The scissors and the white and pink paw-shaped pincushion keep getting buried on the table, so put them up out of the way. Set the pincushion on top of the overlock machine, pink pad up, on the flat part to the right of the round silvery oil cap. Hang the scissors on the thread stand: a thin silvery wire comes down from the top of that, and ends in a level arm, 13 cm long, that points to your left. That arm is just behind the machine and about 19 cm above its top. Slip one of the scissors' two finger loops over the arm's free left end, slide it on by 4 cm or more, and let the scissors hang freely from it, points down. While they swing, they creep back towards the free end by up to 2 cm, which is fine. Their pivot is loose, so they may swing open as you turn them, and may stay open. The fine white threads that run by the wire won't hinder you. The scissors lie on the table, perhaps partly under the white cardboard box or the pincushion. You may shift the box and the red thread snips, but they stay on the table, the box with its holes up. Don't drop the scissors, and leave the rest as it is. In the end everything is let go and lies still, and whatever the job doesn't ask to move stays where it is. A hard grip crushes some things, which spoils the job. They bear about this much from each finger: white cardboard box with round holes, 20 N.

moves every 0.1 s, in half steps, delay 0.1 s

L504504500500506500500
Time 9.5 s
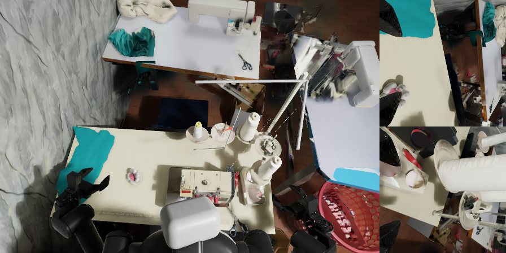C564 R610783309468559574591498541092e580764198 L392785330531558575593500462093e419774221

L506506502500512502500
L510514501498522502500
L516518501496530502500
L520526500496538504500e444472496
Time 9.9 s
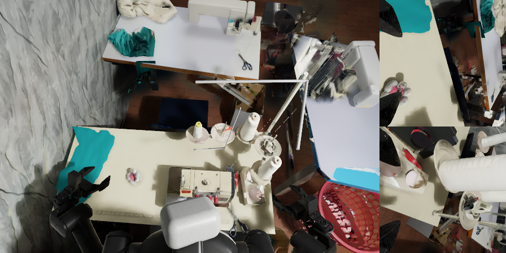C564 R610783309468559574591498541092e580764198 L394787331541559570586501449093e415772221

L522528502496544506500e436468499
L520534500494546506500
L524534500494548504500
L524532502496548504500
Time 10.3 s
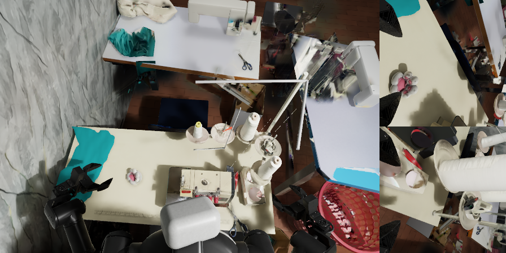C564 R610783309468559574591498541092e580764198 L400792331559562552565503424093e403765224

L524530504496548506500e431452538
L524530504496550506500e427446544
L522536500495550508500
L524536502494550506500
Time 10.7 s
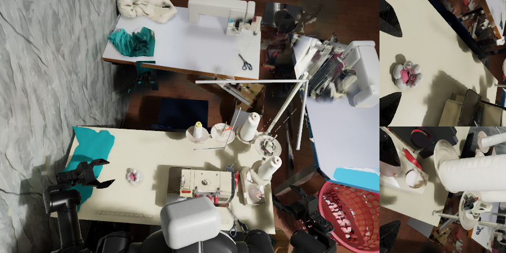C564 R610783309468559574591498541092e580764198 L405798332570565528534504406093e392757234

L526530504494550504500e464458581
L525528506496548504500e473456586
L518532501495548508500
L522532502494546506500
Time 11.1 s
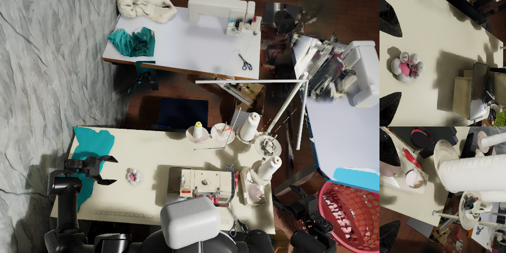C564 R610783309468559574591498541092e580764198 L410804331573568501498503400093e388751250

L525526508496544504500
L525522508498538504500e507458588
L512520503496532506500
L504516500496522506500
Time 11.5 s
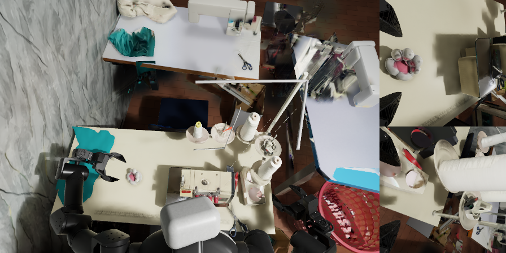C564 R610783309468559574591498541092e580764198 L414808333569570481471502404093e390746266

L504512500496516504500
L504508498498508502500
L500506498
hold
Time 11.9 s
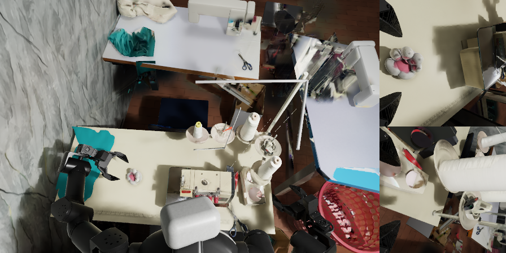C564 R610783309468559574591498541092e580764198 L415809333566571475464500407093e392743273

hold
hold
L504512498
L510522497
L524544494
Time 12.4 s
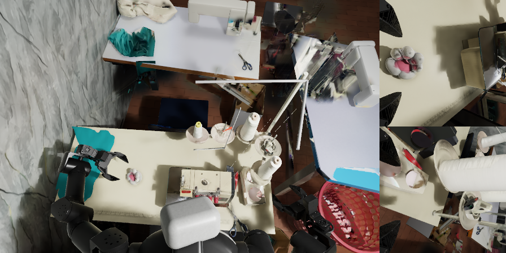C564 R610783309468559574591498541092e580764198 L416811333566571476465501406093e393744273

L531560491
L533566487e526514520
L531562487e528510524
L523556484
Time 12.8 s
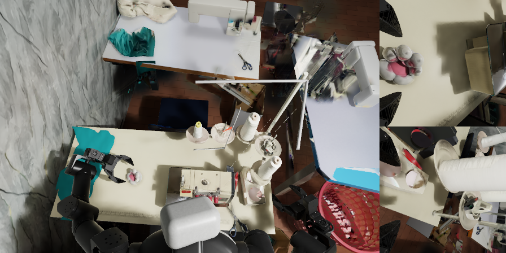C564 R610783309468559574591498541092e580764198 L421822332566571476465501406093e397747275

L525550488
L519538492e536512527
L516528495e537506531
L508516497500500500460e526502524
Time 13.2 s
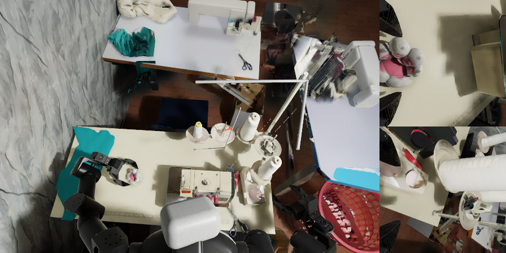C564 R610783309468559574591498541092e580764198 L425830330566571475465500406093e401748278

L504506498500502500460e520500519
L502500500500500498460e515500515
L502502498498500500460e513502511
L502504498498500500460
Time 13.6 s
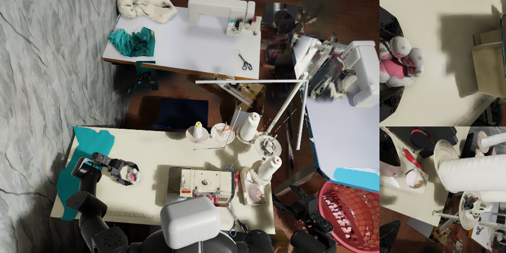C564 R610783309468559574591498541092e580764198 L425831330566571475465501406072e403749280

L502502498500500500460e509502507
L502502498498500500460
Le509500507
hold
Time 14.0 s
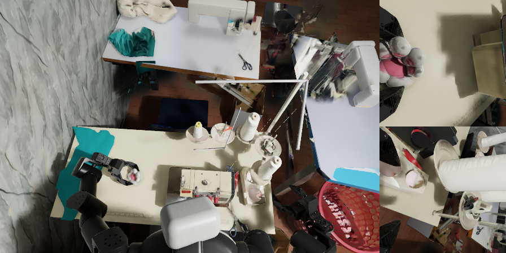C564 R610783309468559574591498541092e580764198 L426831330566571475465500406072e402749279

hold
hold
L500486498
L500470498
L498438500
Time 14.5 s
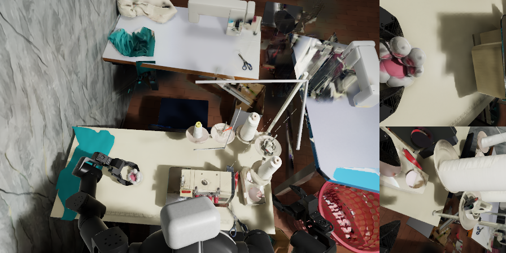C564 R610783309468559574591498541092e580764198 L426829329566571474465499406072e398747276

L502416504
L520394500
L538384493504498498490
L555382484
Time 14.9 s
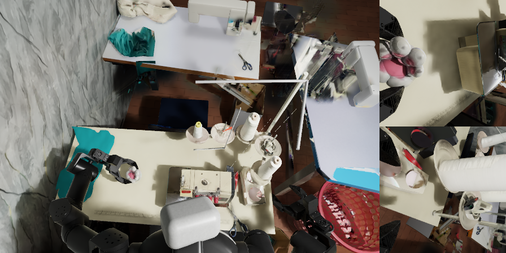C564 R610783309468559574591498541092e580764198 L430811329567570475466499406072e386739266

L565388479504498500490
L574390478504498500490
L572390478502498500490
L575390482502498500490
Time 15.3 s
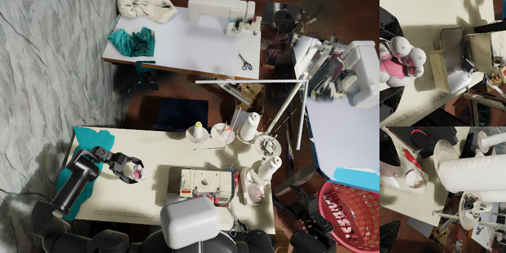C564 R610783309468559574591498541092e580764198 L443790324567570477469498405072e377728258

L577390484504496500490
L587400483506496500490
L595410482504496500490
L609430485
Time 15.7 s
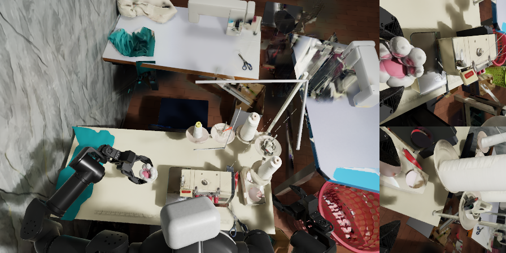C564 R610783309468559574591498541092e580764198 L460772320568571480474498404072e376723259

L621444488504498498490
L632466490504496498490
L631480488e560562573
L633488485502500498490e577568580
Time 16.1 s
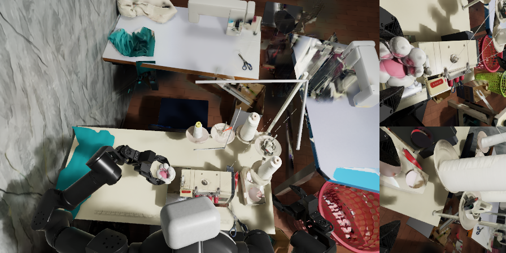C564 R610783309468559574591498541092e580764198 L484767318567572483477499403072e384729270

L638486489502498496490
L636488489504498496490
L633490487502498498490
L631492488500498498490
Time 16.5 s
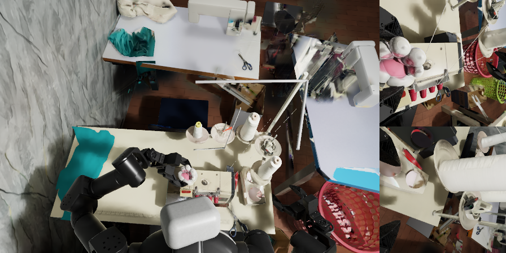C564 R610783309468559574591498541092e580764198 L510766317569571486481499402072e402740285

L633490487502498498490
L629496488502498498490
L627498488500498498490
L596520490
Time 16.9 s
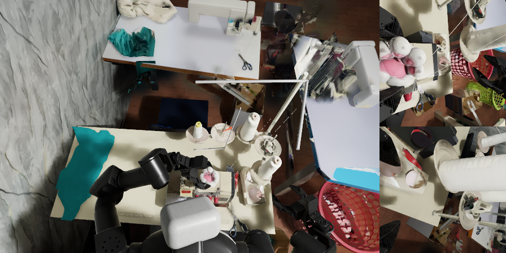C564 R610783309468559574591498541092e580764198 L535766315570571489485500401072e422745295

L568536493
L536550497
L520548496
L506536500
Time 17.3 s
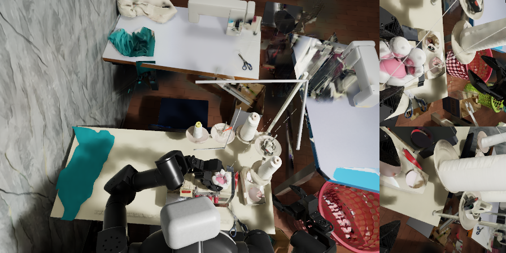C564 R610783309468559574591498541092e580764198 L545774314570570489484500401072e431748295

L500524500
L498510504
L500504502
hold
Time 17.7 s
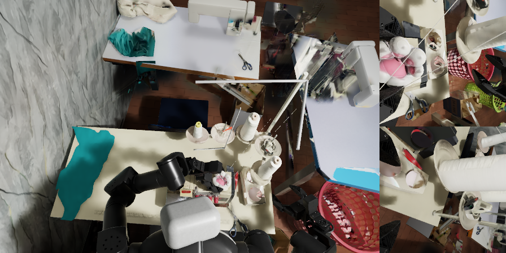C564 R610783309468559574591498541092e580764198 L545777314570570488484500401072e431750294

hold
hold
L498500502500498500522
L498500502500498500521
L498500502500500500519
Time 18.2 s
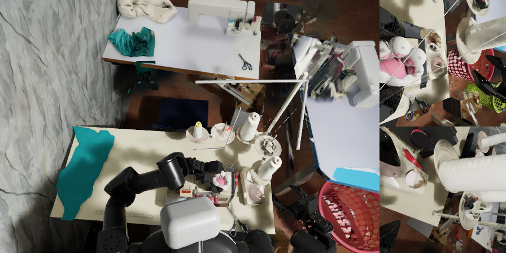C564 R610783309468559574591498541092e580764198 L545778314570571489485500401083e431750294

L500496502500500500509
hold
hold
hold
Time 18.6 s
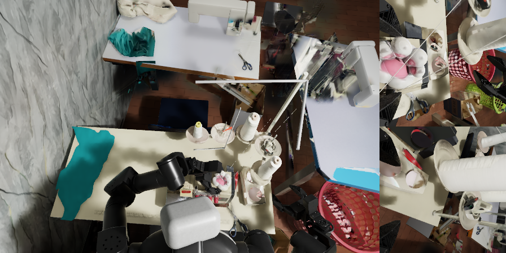C564 R610783309468559574591498541092e579764198 L544778315570571489485500401093e431750294

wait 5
R493508491 L492488501
R486514481 L486478503
R473530462498502500492 L472456506
R464540451496502500492e457458433 L460442507
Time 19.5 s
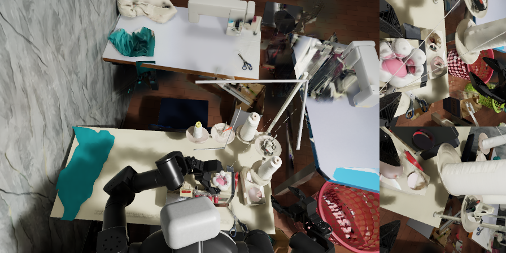C564 R607785306468559574591497541091e576761192 L542773314570571488484499401093e429748295

R453552434496502500484e462420401 L436432507502498500500
R445562416494500500488 L416434505502496504500
R438572405490500503483 L395452496503494508487e427464496
R438576403490502503488e499356412 L389468489505492508487
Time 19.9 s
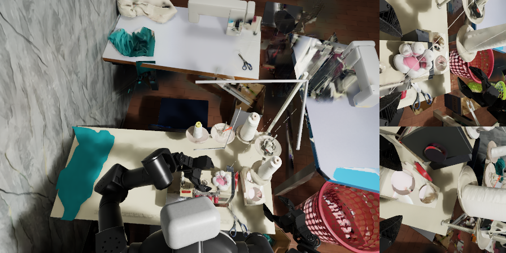C564 R598795294469559574591496541075e569745176 L527761313568573489485499401091e420741296

R434576401490502503483e501368436 L381480493505490514480
R432578399488500503488 L381480491503490518486
R436572407490500503484 L378470510506488526482
R441566412492502503489e499434482 L377464518505486532487
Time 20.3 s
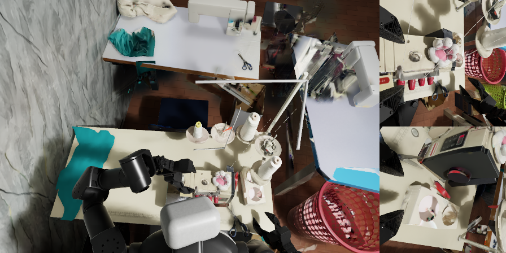C564 R585808276470562572592498540057e568724166 L503757310559581493491498400070e404726293

R448556424494502502488e505448488 L382464525505486538483e441332489
R453550434494500502492 L386466527505488542489
R468534454496500502493 L404470526505490538487
R482522469e526476500 L419476516502492530492
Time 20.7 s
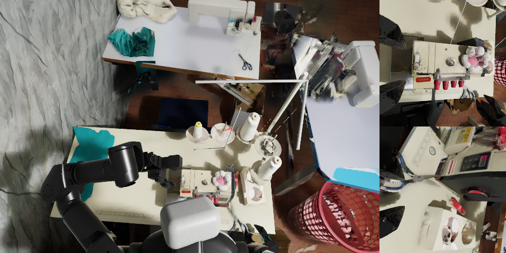C564 R577818264470564571592500540045e568717164 L482750314537593499498500400053e394699291

R493510485e546472502 L443484511500494520492
R491508489 L461490509501494514500e497448482
R496502496 L480498506501496508500e499468490
Re516490501 L490500505
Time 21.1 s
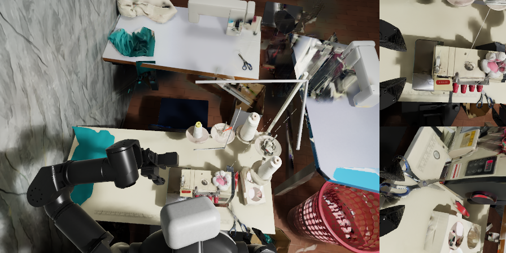C564 R576819263470564571592500539043e572714164 L474748315526596501501500400046e393688288

Re516490501 L496502500
R498502496
hold
hold
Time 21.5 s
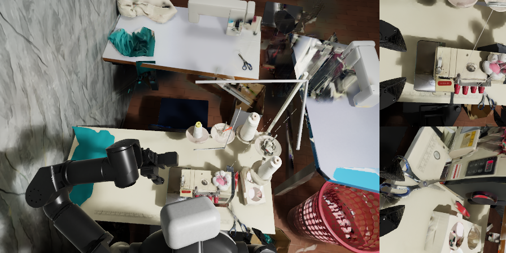C564 R576819262470564570592500539043e574713164 L474748315526597501502500400046e393687288

hold
hold
hold
hold
hold
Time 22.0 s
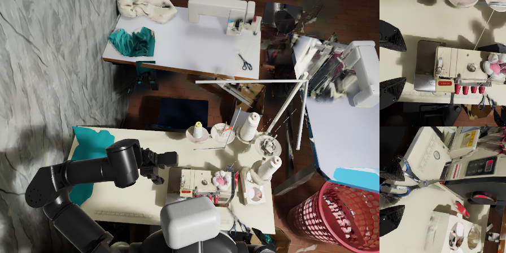C564 R576819262470564571592500539043e574714165 L474748315526597501502500400046e393687288

hold
R496510506
R493520513
R490534521500502500500e541520513
R488542525e556526520
R485540515
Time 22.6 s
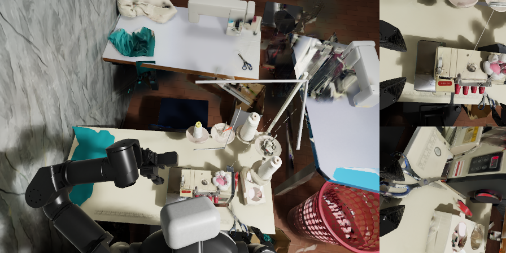C564 R575825265471564571593500538043e579717166 L474748315526597501502500400046e393687288

R491534513
R497526508e535514515
R498518506e543504517
R496510500500498500460
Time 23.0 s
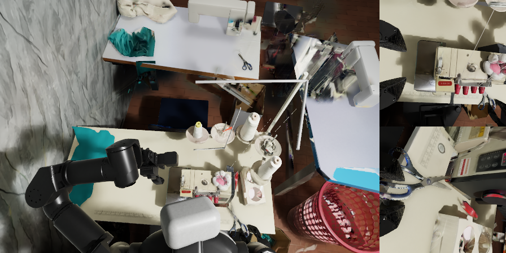C564 R574830267471564571592500538043e584720169 L474748315526597501502500400046e393687288

R498504500500498500460
R498506498498500500466
R498506496498500500470
R498506496498500500470
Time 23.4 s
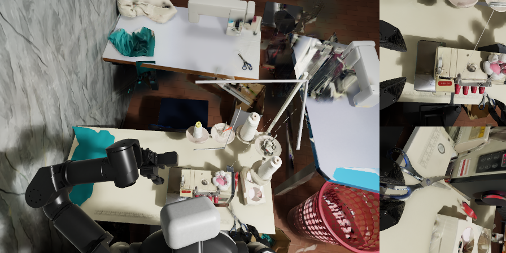C564 R574830268471564571592500538031e587719169 L474748315526597501502500400046e393687288

R498506496498500500470
R498506496
R498506496
R500506496
R500506496
R498506496
R498506496
R500506496
R500506496
R498506496
R498506496
R500506496
R500506496
R498506496
R500494496
R500482494
R504464494
R504450498e520448498
R504456498e522452502
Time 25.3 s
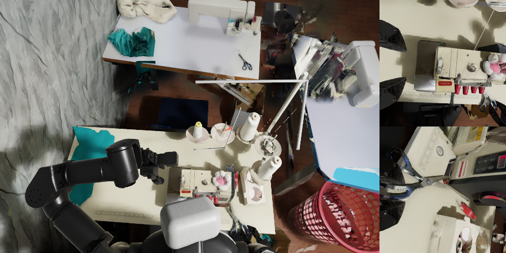C564 R574825266471565571593500538031e587715169 L474748315526597501502500400046e393687288

R500468498
R500480502
R500488506
R502492506
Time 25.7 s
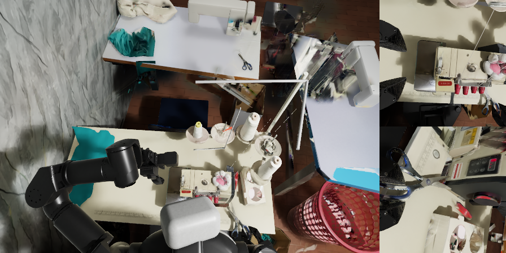C564 R574821265470565570592501538031e590710169 L474748315526597501502500400046e393687288

R502494506
R502494506
R500494506
R500496504
R500498504
hold
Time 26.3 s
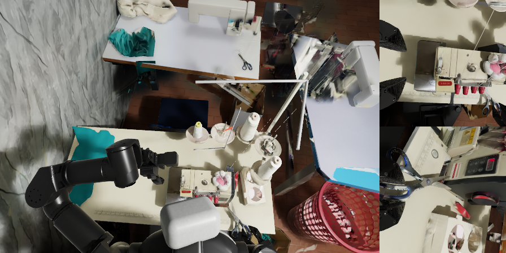C564 R574821266470564571592500538031e590709169 L474748315526597501502500400046e393687288

hold
R498484500502496500490
R498468500504492502490
R494444496504484506490
R494428494506480506490
R492404495511474507490
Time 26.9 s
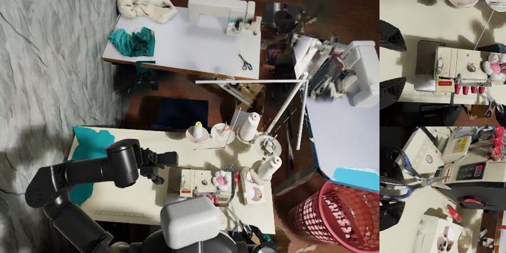C564 R573810266462560570588501547031e592702170 L474748315526597501502500400046e393687288

R489390491511470509490
R489382493511468507490
R487382493511468507490
R474386504510466505490
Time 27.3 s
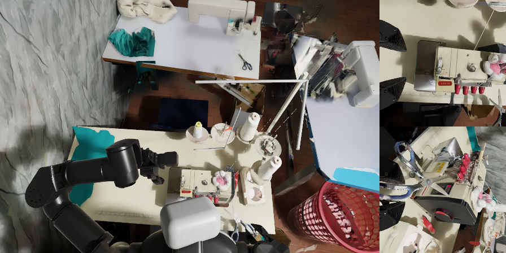C564 R570786265443550565576502565031e595689173 L474748315526597501502500400046e393687288

R463390513508464505490e508444521
R442400531506464504490e512454523
R431412544504466500490
R414432551502466496490
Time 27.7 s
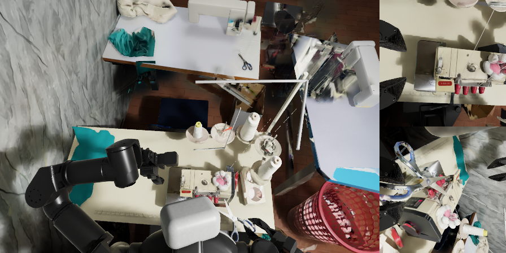C564 R560766271428546552559500581031e600679179 L474748315526597501502500400046e393687288

R406446558500466494490
R401456564498470494490
R397462566498470494490
R397470566500470494490
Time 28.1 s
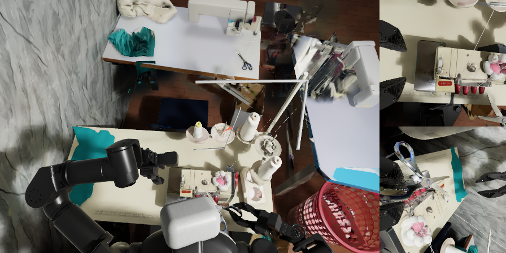C564 R542758284421550536543502590031e614680194 L474748315526597501502500400046e393687288

R397472570501470492490
R400484574504474494490
R400490580506476494490
R408506584502480496490
